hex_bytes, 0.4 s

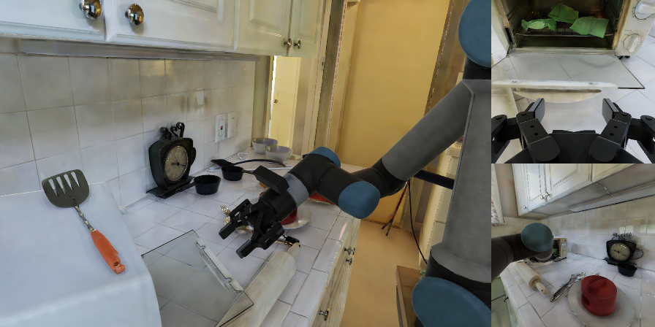R -8 377 597, -72 54 -43, -52 0 86, 71. Camera 466, 2 31 95, 100 -5 0

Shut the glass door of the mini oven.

7C781A7F78017FE7FC29A
